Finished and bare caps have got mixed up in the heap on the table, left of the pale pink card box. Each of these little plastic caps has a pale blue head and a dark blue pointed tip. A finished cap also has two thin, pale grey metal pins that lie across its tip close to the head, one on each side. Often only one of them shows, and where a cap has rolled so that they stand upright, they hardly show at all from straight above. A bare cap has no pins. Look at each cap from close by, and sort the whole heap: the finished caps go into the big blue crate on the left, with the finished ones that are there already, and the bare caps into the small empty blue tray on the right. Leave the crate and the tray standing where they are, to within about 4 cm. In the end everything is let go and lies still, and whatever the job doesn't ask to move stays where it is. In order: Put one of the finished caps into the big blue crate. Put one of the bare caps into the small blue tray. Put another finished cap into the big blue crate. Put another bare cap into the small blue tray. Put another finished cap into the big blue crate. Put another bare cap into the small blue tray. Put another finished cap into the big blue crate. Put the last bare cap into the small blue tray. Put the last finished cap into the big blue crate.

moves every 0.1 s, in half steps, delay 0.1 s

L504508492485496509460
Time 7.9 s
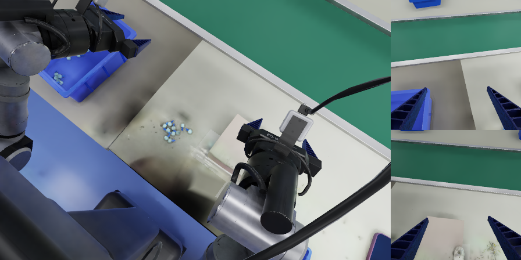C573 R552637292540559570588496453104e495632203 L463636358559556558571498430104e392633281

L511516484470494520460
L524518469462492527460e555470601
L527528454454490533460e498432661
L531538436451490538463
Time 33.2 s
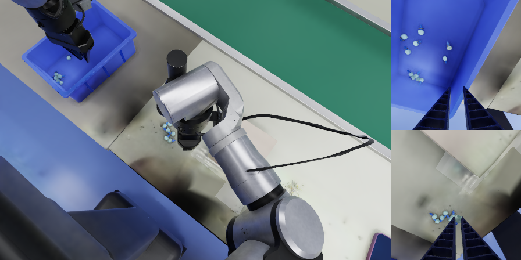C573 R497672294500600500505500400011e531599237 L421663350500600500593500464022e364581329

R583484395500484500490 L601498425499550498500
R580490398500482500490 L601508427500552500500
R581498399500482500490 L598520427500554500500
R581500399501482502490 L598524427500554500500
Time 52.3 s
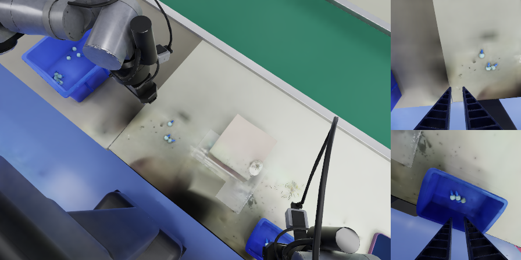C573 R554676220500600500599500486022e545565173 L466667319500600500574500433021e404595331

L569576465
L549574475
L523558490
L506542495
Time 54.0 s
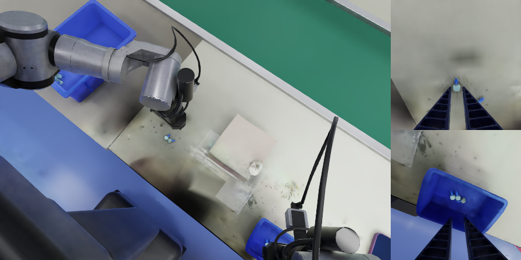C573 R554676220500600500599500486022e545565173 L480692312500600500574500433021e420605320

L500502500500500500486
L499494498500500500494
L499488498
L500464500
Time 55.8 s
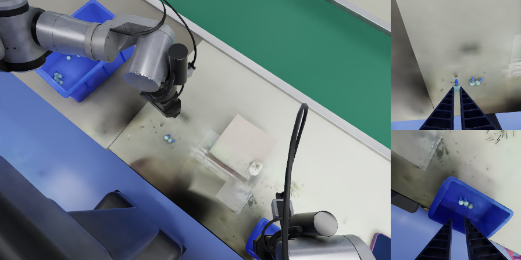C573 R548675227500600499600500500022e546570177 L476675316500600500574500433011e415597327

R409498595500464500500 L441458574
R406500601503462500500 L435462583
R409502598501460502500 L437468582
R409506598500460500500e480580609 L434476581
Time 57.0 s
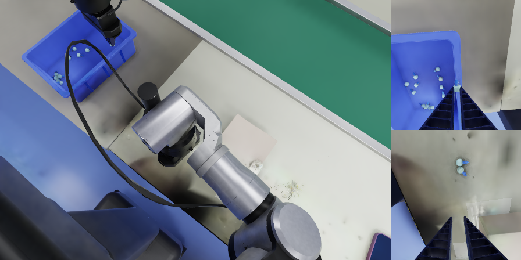C573 R491679286499600500567501574022e528602238 L436664367500600500573500432011e385582335

R448526563500476497500 L448530560
R471526540499484498500 L468528540
R483524523500490500500 L478524524
R497514510 L490514510
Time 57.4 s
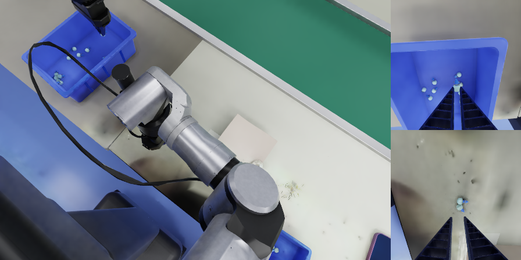C573 R480684298500600500554500584022e517601250 L427669378500600500574500433011e385583335

R500506503 L497506502
L500504497
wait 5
R503512500 L500522500
R503522500 L500544500
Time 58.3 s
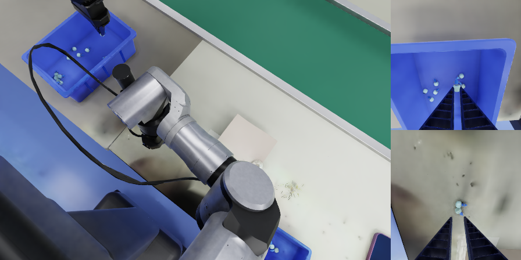C573 R480686299500600500553500585022e515602250 L426670379500600500574500433011e386584335

R503528498 L496566498
R503528498 L496576501
R503522498 L494568499
R500516497 L493554500
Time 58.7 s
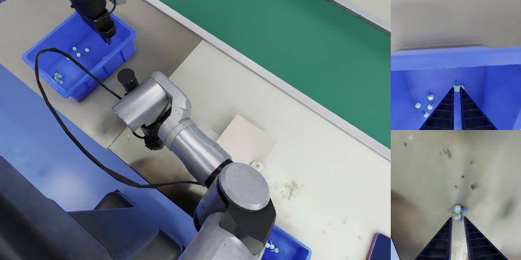C573 R481691299500600500553500585022e514603250 L427683379500600500574500432011e391590333

R500510500 L495532504
R499508498 L496518501
R500504500500500500485 L497506502500500500514
R499502498500500500485e502490506 L498502501500500500512
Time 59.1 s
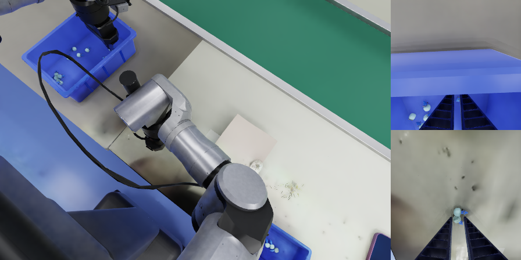C573 R481693299500600500553500585019e514604250 L426690379500600500574500433013e394593332

R500494500500500500492e506486508 L498480501500498500508
R502486499 L498460501
R502464499 L498428504
R502444499 L502408503
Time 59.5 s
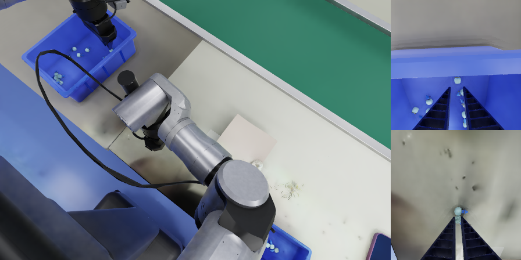C573 R481691298500600500553500585012e515602251 L426684378499600499575500433023e391591333

R501438504 L506420505
R500440503 L507440502
R501464502 L503468500
R501486502 L501486504e496504498
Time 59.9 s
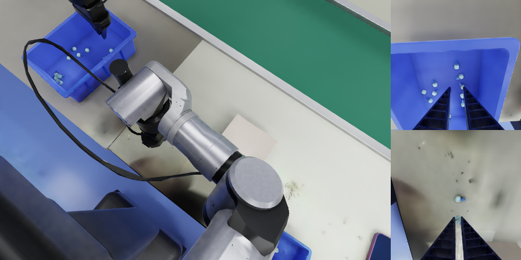C573 R481680298500600500553500585012e518598252 L426671379500600500574500433023e386584335

Le498510497
hold
hold
hold
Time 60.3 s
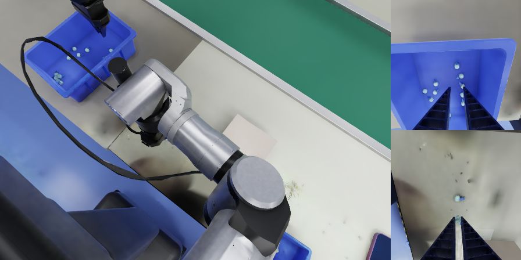C573 R481679298500600500553500585012e518597252 L426670379500600500574500433023e386585335

hold
hold
hold
R511498489500510500490 L505490491
R524494476500518500490 L513478480
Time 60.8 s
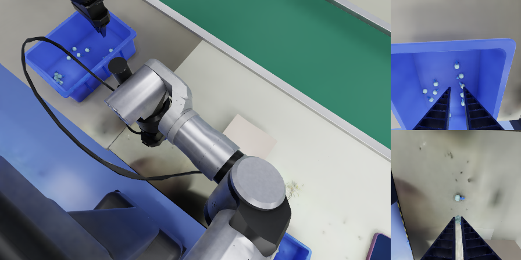C573 R481679298500600500554500584012e519597251 L426670378500600500574500433023e385585335

R551490451500522500490 L530466457
R566486434500524500490 L544462436
R580488418498528501490 L558472412
R584488410498530501490 L567482400
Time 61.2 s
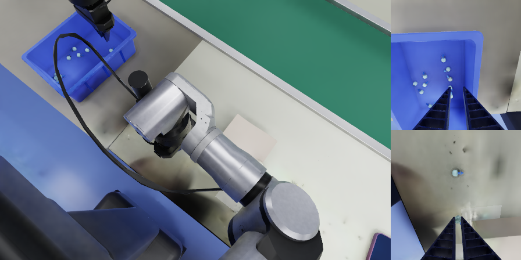C573 R493676288500600500568500573012e530596241 L433663368500600500575500434023e383583335

R591490405500534500490 L569498393
R588490407501534502490 L571508392
R588492407501536502490 L570518391
R589494406500538500490 L569522393
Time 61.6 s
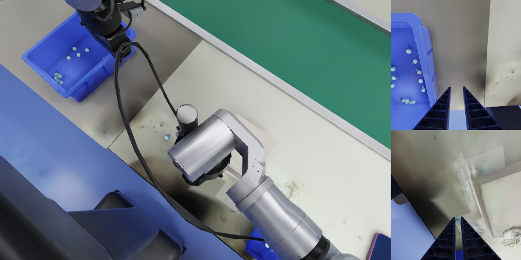C573 R513674268500600500584500553012e543592219 L447663347500600500575500434023e387587334

R589496406498538501490 L567530393
R590498408501538502490 L566532396
R593500408500538500490 L566538396
R591502405500536500490 L564542400
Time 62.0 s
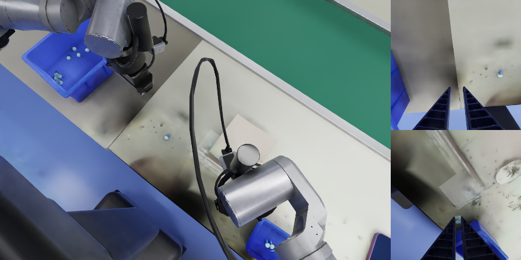C573 R532673249500600500596500528012e549581195 L462669326500600500575500434023e399595331

R595504407500536500490 L558546405
R596506405499534498490 L554550413
R590510413499532498490e484460444 L545548427
R582512419500530500490e484472457 L534542443
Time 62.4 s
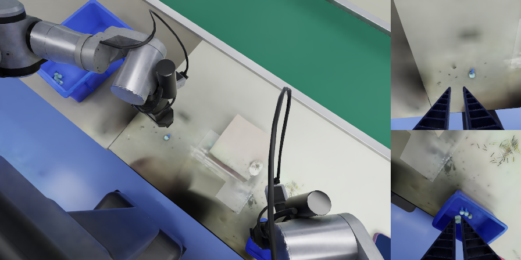C573 R551674230500600500600500504012e548569180 L474679307501600500574499433023e413602324

R559512442500526500490 L521534469e529508482
R544508459499522498490 L513528480e520502490
R518506484500512500490 L504516495
R509502493 L500506497
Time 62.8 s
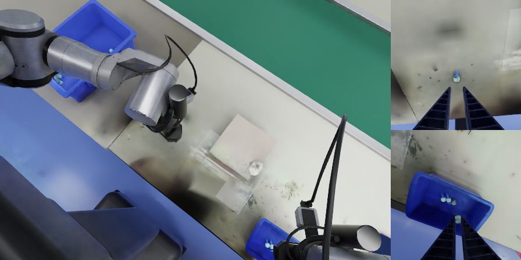C573 R561675220500600500599500487012e546566174 L478685300500600500574500433023e419605320

hold
hold
R498516501 L498512501
R497530500 L497524500
R495546496 L495528496
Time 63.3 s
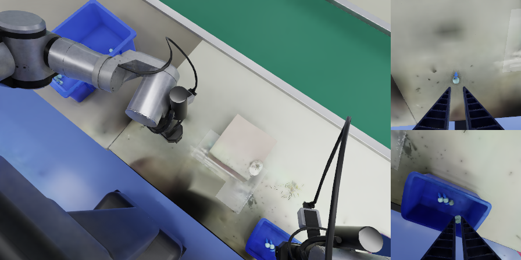C573 R562677220500600500599500486012e546567174 L478686300501600500574500433023e419605320

R496554495 L498528497
R496548498 L499522498
R498540497 L497518500
R500526497 L499512498
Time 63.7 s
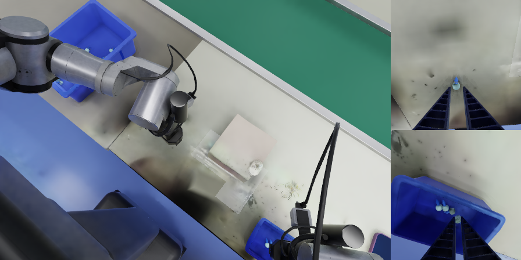C573 R561686220500600500599500486012e546573176 L478691300500600500574500433023e419607319

R499516496 L499508498
R500506500500500500514 L499504498500502500484
R499504498500500500512 L499502498500500500484
R499490498500500500509 L499494498500500500492
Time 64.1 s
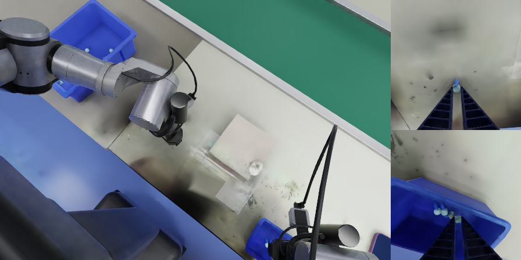C573 R561689220500600500599500486017e546575176 L478692300500600500574500433013e419607318

R499476498 L499488498
R500454500 L500464500
R500440500 L500444500
R501448502 L503438500
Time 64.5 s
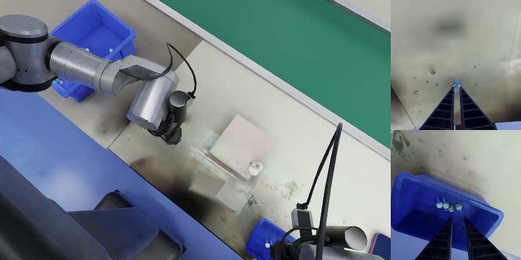C573 R561682219500600500599500486022e546571175 L477688300500600500574500433011e419606319

R500462503 L503442500
R498480501 L503466500
R501492502 L503488500
hold
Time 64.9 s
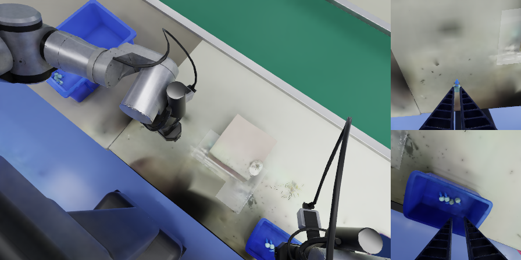C573 R561676220500600500599500486022e546565174 L478679300500600500574500433011e418603322

hold
L487490513
L477482526
L455470553
L437460569
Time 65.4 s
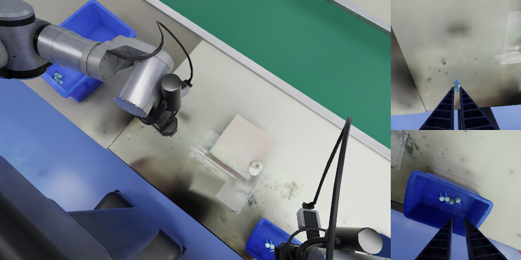C573 R561676220500600500599500486022e546565174 L474676304500600500574500433011e414601325

L422454585
L417454589e405442541
L412458596e402440530
L413462600
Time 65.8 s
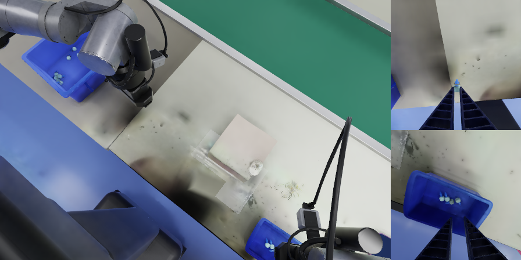C573 R561676220500600500599500486022e546565174 L457667322500600500574500433011e396592332

L411472597
L410476600
L405490603
L407500605
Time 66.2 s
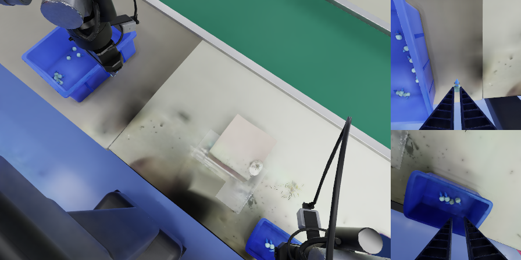C573 R561676220500600500599500486022e546565174 L439662342500600500573500432011e379582334

L406522601
L410538600
L421570581e489534489
L434594569e506554488
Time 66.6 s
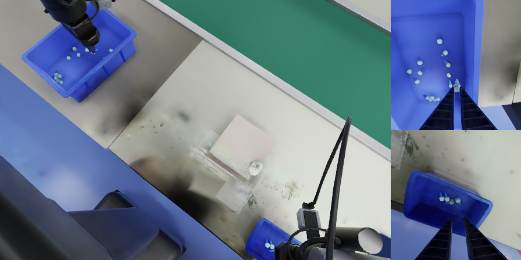C573 R561676220500600500599500486022e546565174 L421667362501600500573500432011e370579332

L461600535
L476590521
L491568507
L491548502
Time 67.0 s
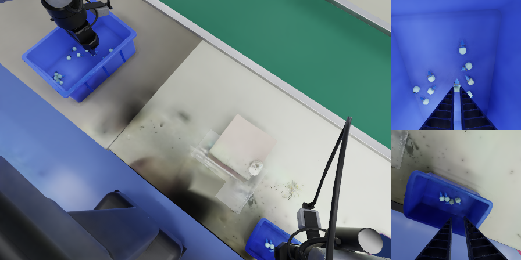C573 R561676220500600500599500486022e546565174 L414685370501600500574499433011e373589330

L496524501
L496510498
hold
hold
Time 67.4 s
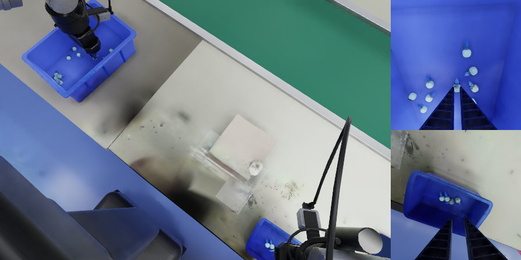C573 R561676220500600500599500486022e546565174 L414689370501600500574500433011e375591330

L500502500500500500514
L500502500500500500512
L500482500500500500508
L499462498
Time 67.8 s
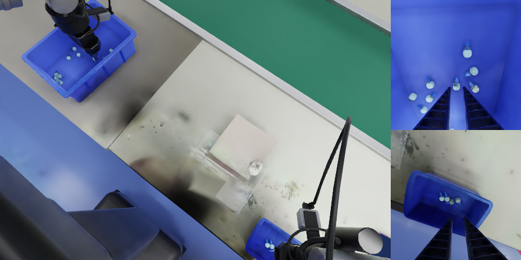C573 R561676220500600500599500486022e546565174 L413689370500600500574500433022e374590330

L501420502
L504392502
L508378507502502499527
L507380502502502499527
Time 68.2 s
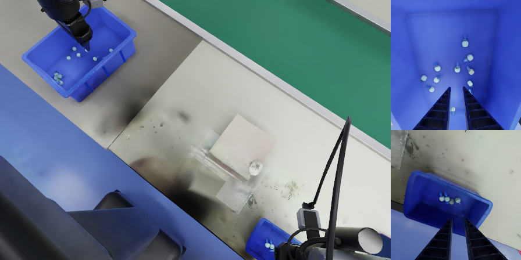C573 R561676220500600500599500486022e546565174 L412673370500600499575500433028e370583331

L507408502502500499515
L504438502
L504470499
L504486502e496504498
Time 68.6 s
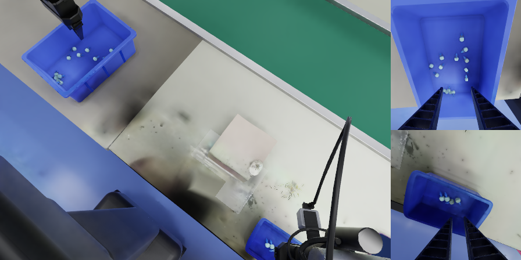C573 R561676220500600500599500486022e546565174 L413657370499600500574500433049e367575332

L503496500e498508497
L504500499
hold
hold
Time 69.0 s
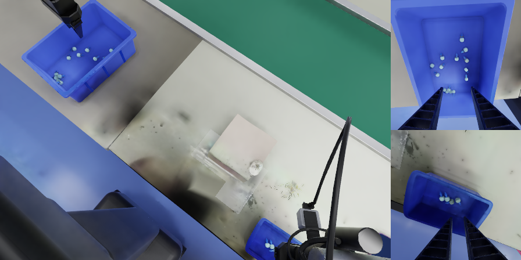C573 R561676220500600500599500486022e546565174 L413656370500600500574500433049e367575331

hold
hold
hold
hold
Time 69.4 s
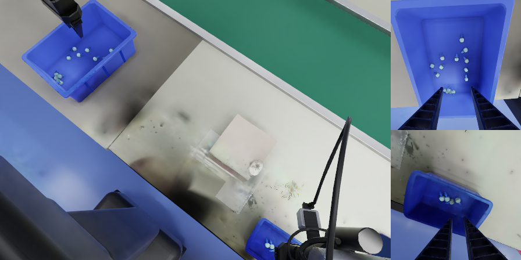C573 R561676220500600500599500486022e546565174 L413656370500600500574500433049e367575331

hold
hold
hold
hold
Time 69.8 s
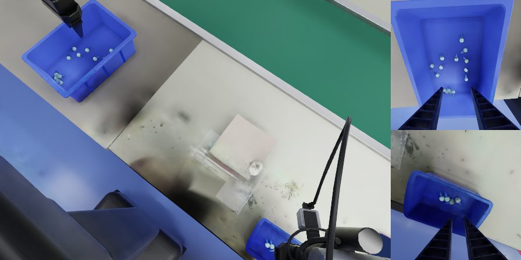C573 R561676220500600500599500486022e546565174 L413656370500600500574500433049e367575331

hold
hold
hold
hold
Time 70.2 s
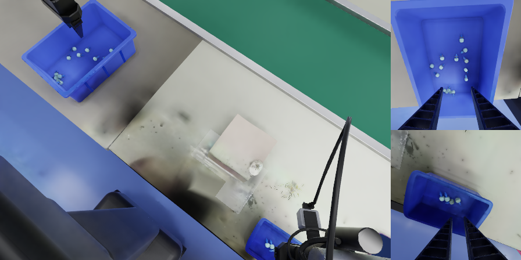C573 R561676220500600500599500486022e546565174 L413656370500600500574500433049e367575331

done
